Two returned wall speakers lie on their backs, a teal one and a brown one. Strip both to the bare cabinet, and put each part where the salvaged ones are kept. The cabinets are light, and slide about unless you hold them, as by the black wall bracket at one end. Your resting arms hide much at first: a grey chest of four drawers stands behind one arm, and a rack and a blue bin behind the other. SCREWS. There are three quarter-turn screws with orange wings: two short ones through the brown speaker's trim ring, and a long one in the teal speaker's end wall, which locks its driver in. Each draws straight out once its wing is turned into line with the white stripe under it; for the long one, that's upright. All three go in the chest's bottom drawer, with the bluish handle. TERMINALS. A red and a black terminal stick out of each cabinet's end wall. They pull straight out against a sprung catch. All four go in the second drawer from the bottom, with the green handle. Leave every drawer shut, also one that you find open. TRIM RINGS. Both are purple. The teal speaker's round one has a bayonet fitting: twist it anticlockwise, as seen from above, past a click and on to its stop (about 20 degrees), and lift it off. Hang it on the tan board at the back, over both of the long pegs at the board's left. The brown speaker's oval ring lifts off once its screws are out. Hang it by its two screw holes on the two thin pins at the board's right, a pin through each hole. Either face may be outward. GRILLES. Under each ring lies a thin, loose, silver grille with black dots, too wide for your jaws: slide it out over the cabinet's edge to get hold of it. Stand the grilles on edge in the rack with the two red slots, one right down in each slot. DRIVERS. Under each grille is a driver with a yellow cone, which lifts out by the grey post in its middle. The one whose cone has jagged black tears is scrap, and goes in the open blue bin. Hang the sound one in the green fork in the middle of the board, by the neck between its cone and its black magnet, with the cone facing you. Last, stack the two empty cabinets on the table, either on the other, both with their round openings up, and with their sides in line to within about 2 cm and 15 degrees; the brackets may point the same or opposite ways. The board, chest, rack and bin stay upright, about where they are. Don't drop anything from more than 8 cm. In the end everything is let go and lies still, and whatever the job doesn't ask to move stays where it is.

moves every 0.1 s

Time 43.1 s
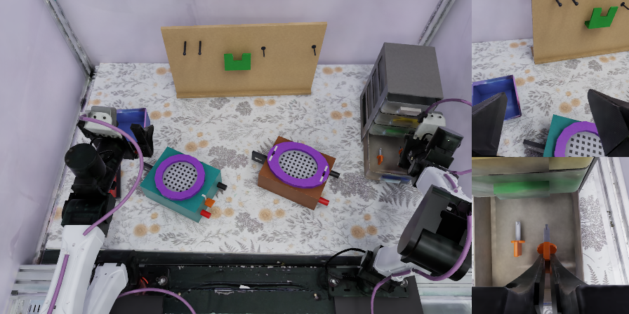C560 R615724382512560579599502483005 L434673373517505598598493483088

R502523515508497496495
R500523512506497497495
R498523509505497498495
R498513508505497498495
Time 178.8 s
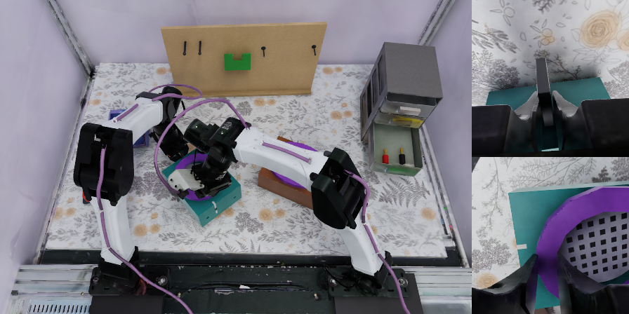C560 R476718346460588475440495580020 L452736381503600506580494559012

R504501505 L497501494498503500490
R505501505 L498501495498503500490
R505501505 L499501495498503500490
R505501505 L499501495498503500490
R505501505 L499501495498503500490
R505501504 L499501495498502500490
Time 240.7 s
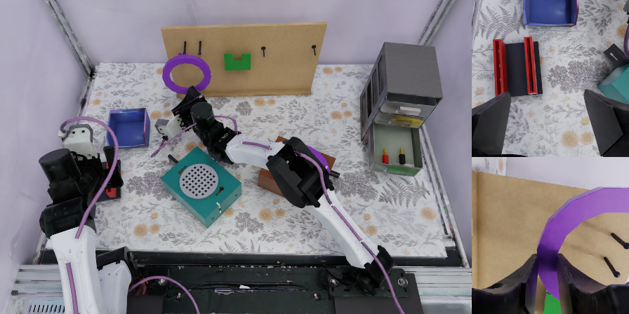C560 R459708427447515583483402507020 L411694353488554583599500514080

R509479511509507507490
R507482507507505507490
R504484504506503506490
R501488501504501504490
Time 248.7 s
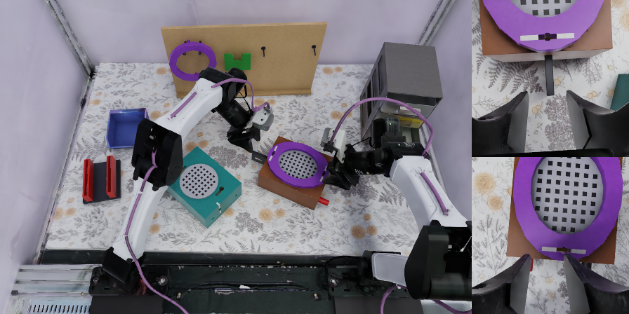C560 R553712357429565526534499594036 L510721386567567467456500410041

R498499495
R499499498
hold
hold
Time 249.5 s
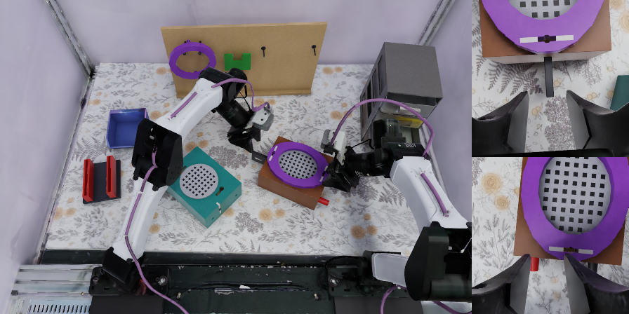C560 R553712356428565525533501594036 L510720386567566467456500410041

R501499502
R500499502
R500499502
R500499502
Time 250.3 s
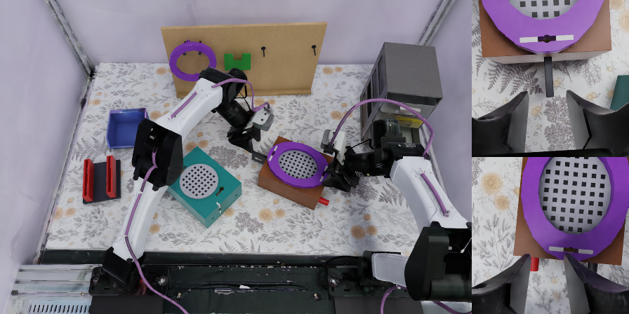C560 R553712356428565525533501594036 L510721386567566467456500410041

R500499502
R501499502
R501500502
R501500502
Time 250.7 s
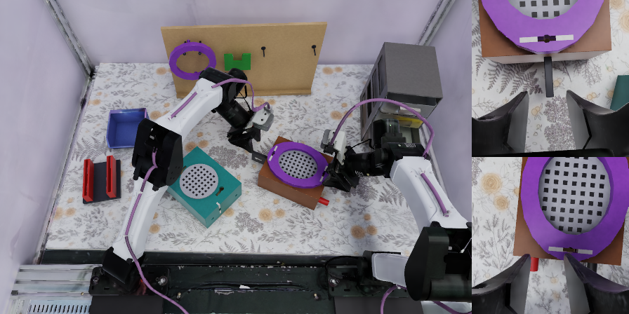C560 R553712356428565525533501594036 L510721385567566467456500410041

hold
hold
hold
hold
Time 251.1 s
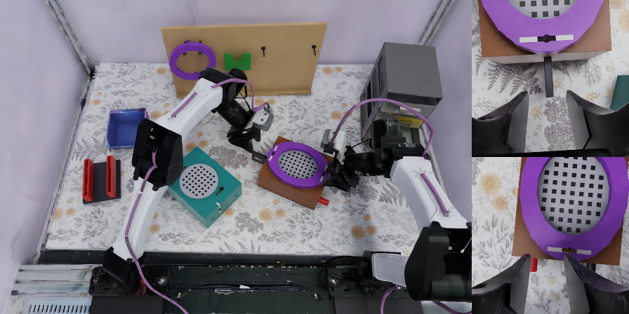C560 R553711356428564525533500594036 L510721385567566467456500410041

hold
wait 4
L503509501501500500500
L506518502502499499500
L508527500
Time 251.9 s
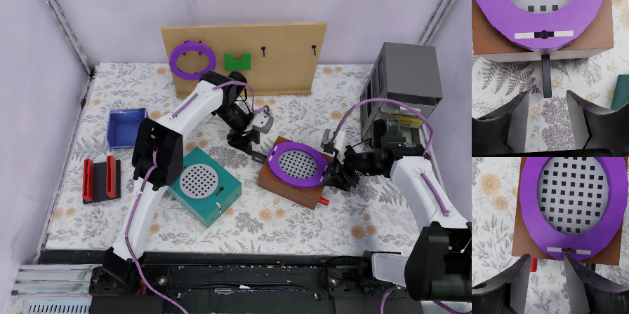C560 R553711357428564525533500594036 L509725385566567466456498410041

L511528500503499498500
L514520501504500498500
L514513502504500497500
L511504504504500497500
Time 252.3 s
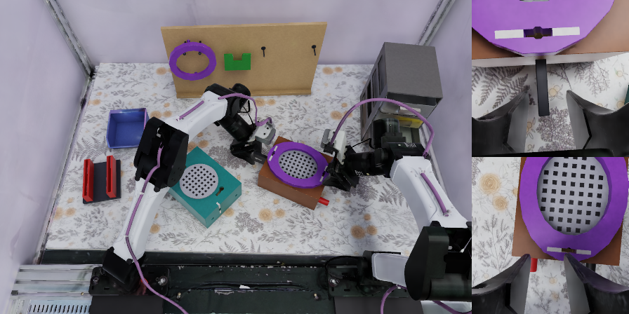C560 R553712357428565525533500594036 L511734383566567465455497411041

L507501503502499498500
L505497504
L504496504
L504496503
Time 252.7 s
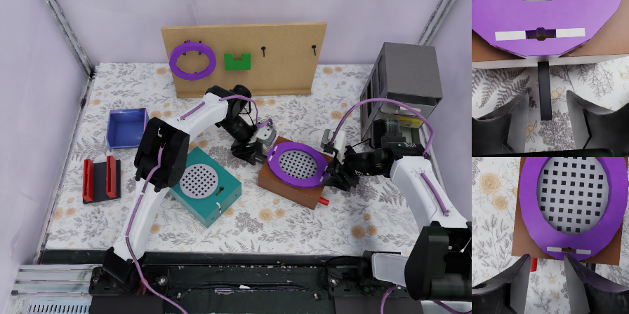C560 R553712357428565525533500594036 L512735383566567466456498410041

L504496502
L504496502
L503496501
L502496501
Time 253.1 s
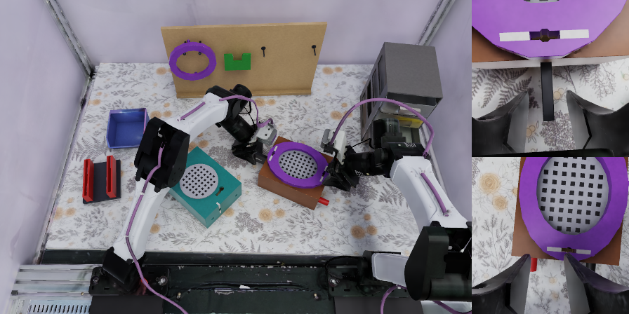C560 R553712357428565525533500594036 L512735383566567467456498410041

L502497501
L501497501
L501497501
L501497501
L501497501
L501497501
L501497501
L501497501
L501497500
L501498500
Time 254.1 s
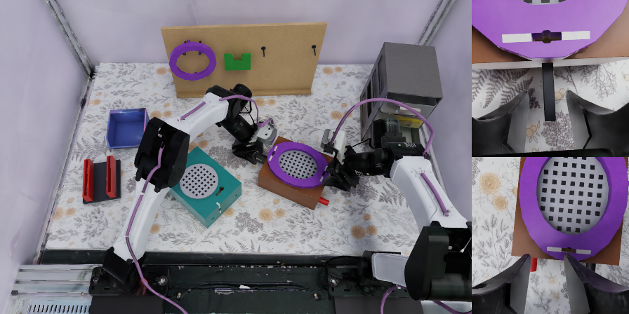C560 R553712357428565525533500594036 L513734384567567467456499410041

hold
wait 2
L500499499500500500460
L500499499500500500460
L500499500500500500473
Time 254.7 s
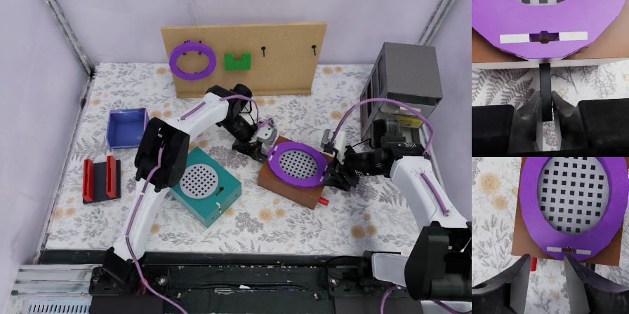C560 R553712357428565525533500594036 L513734384567567467456499410010

L500499500500500500492
L500499500500500500491
L500499500500500500491
L492499504500498500491
L484499508501496500491
L472499513501493500491
L462499516500491500491
L458499518500490500492
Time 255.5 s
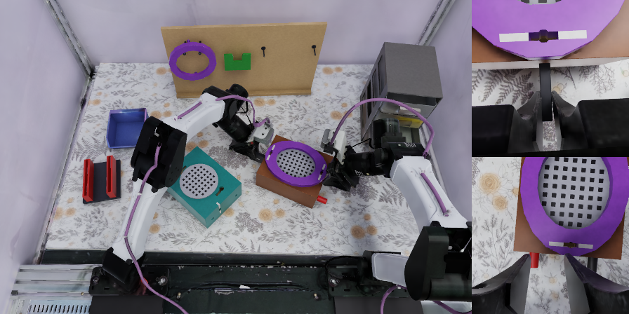C560 R553712357428565525533500594036 L509734385568566469459500409010

L458499519500490501492
L469499513500492501491
L479499508500495502491
L487499504500497502491
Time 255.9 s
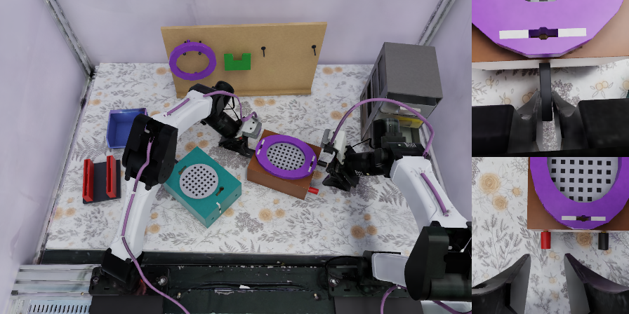C560 R553712357428565525533500594036 L503734388570565472464500407010

L488499503500498502491
L488499502500498502491
L488499503501498502491
L489499503501498502491
L490499503
L492499503
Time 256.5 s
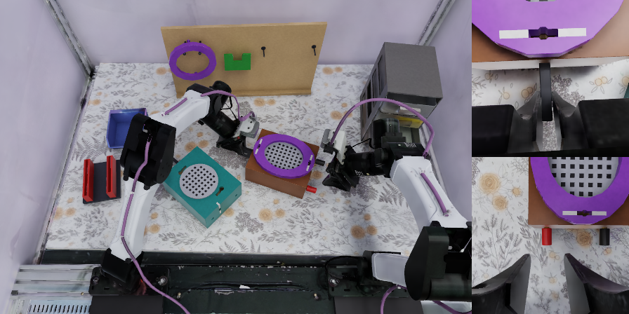C560 R553712357428565525533500594036 L501734389571566473465500406010

L496499502
L498499500
hold
hold
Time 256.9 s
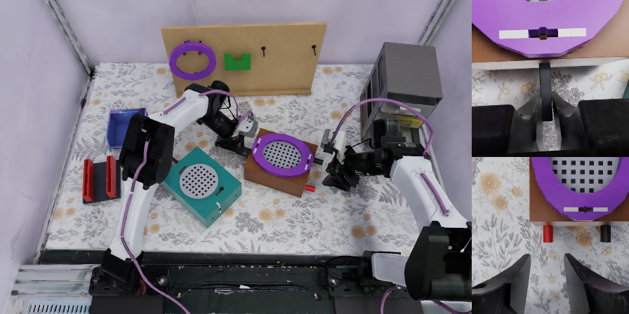C560 R553712357428565525533500594036 L500734389570566474466500406010

hold
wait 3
R503506501502500500500
R505513502
R509527501503500500500
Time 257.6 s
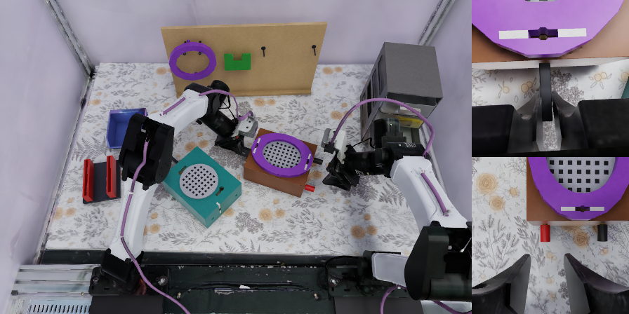C560 R553712358428564527533498594036 L500734389570567474466500406010

R512541498
R505546494499499501500
R497541495499498501500
R490529499
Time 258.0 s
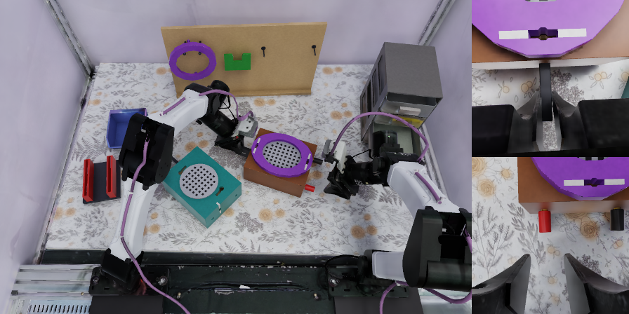C560 R556724356429566526535501594036 L500734389570567474466500406010

R488520502
R489512501
R493509499
R497507497
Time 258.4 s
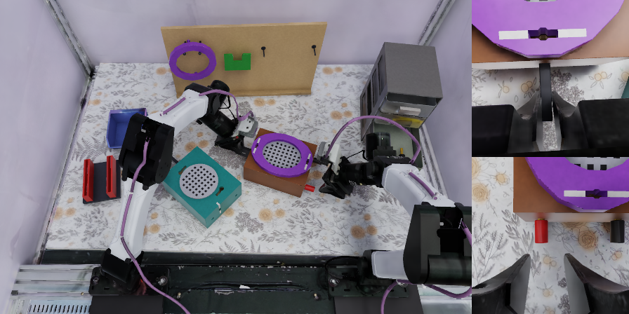C560 R553726358428564527533497594036 L500734389570567474466500406010

R498508494
R498508492497501501500
R498509492496501501500
R498507492497500501500
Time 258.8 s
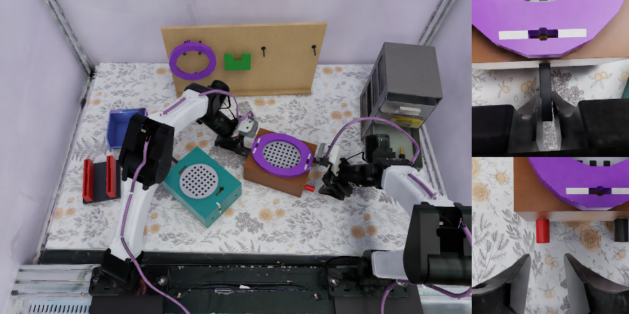C560 R553728357428564526534499594036 L500734389570567474466500406010

R499503496
R499501498
hold
hold
R496505504501501500500
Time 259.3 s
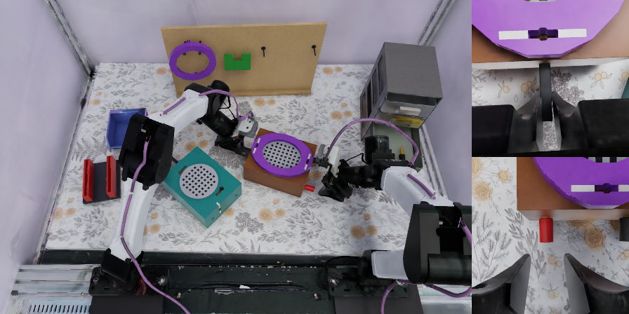C560 R553729357428564526534500594036 L500734389570567474466500406010

R492511508502502500500
R487517507501502500500
R485520506500502500500
R487516509
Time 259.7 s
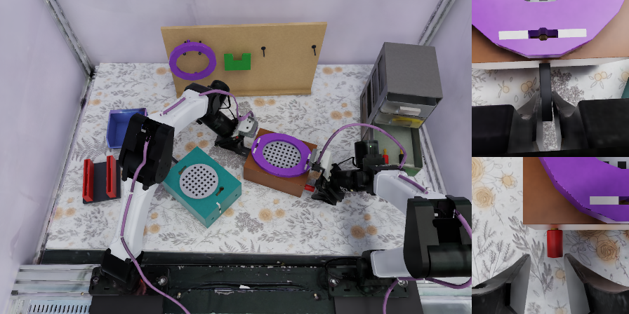C560 R548734356427564524533502595036 L500734389570567474466500406010

R489512512
R495505513503503499500
R499501511502502499500
R502499509502502499500
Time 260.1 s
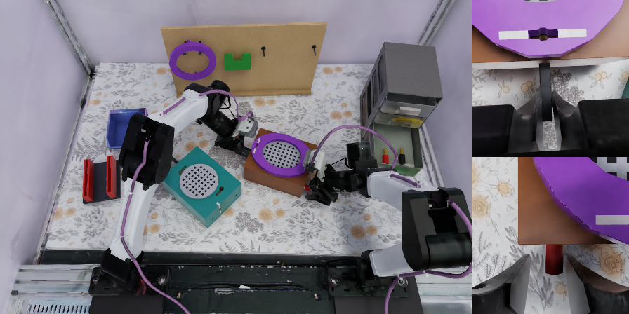C560 R546737357427564524533502594036 L500734389570567474466500406010

R502499507
R502498507
R502498507
R502498506
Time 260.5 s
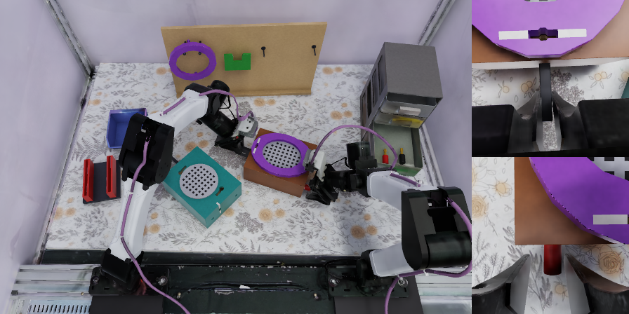C560 R546737358428564525534501594036 L500734389570567474466500406010

R502498505
R501498504
R501497504
R500497503
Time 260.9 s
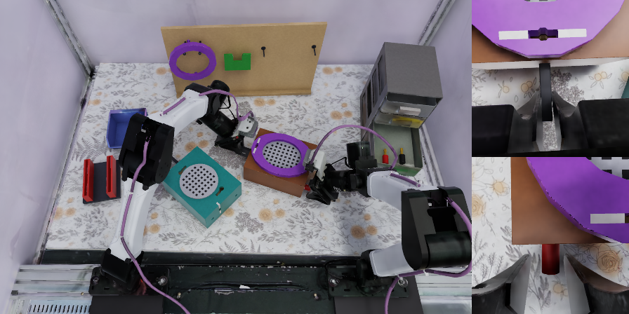C560 R546737358428565526534501594036 L500734389570567474466500406010

R500497503
R500498502
hold
hold
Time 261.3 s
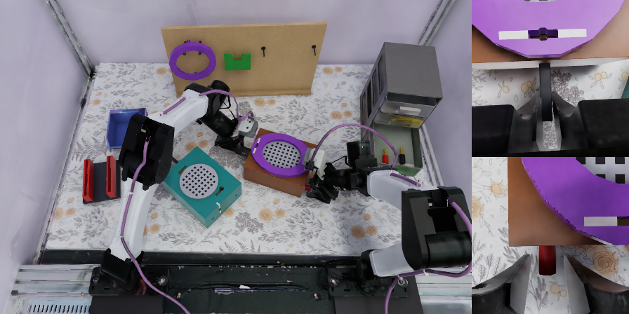C560 R546736359428564526534500594036 L500734389570567474466500406010

hold
R499500499500500500486
R499500499500500500486
R500500499500500500489
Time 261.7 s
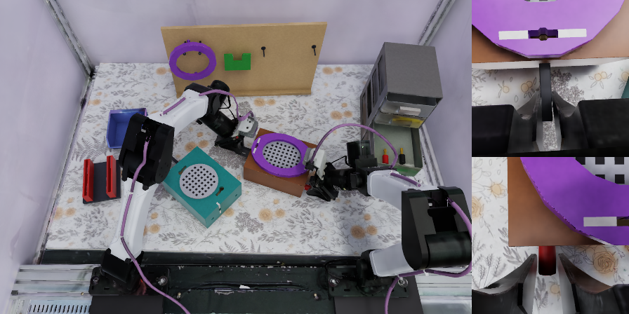C560 R546736359428564526534500594023 L500734389570567474466500406010

hold
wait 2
R500500499500500500490
R500500499500500500490
R500500500500500500493
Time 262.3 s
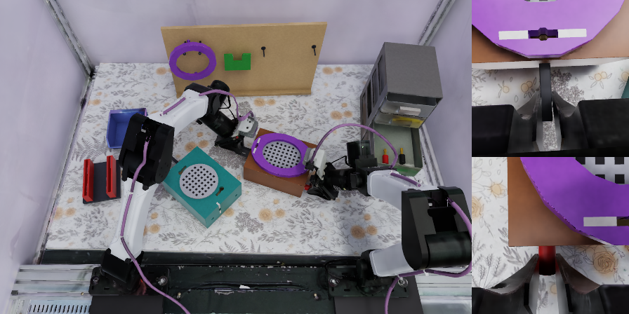C560 R546736359428564526534500594016 L500734389570567474466500406010

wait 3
R501500499500499500506
R503500498500497500500
R505500497500495500500
R506500496500494500500
